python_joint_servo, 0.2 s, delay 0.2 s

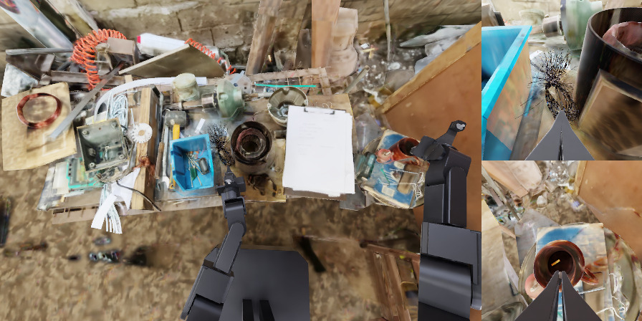R joints -54 32 23 -39 -37 -14 54, 641 -517 164, 53 -27 -81, -44 -90 1, 3. L joints 15 0 -21 76 5 32 -20, 548 153 74, 92 20 -35, 21 -98 0, 0. Camera 374 99 885, 25 1 -97, 4 -100 0
right.servo_j([-0.939, 0.559, 0.400, -0.672, -0.643, -0.246, 0.934])
right.gripper.move(0.003)
left.servo_j([0.255, 0.005, -0.362, 1.329, 0.088, 0.563, -0.352])
left.gripper.move(0.000)

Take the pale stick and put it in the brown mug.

right.servo_j([-0.984, 0.526, 0.406, -0.516, -0.648, -0.181, 0.844])
right.gripper.move(0.000)
left.servo_j([0.306, 0.028, -0.345, 1.215, 0.115, 0.601, -0.281])
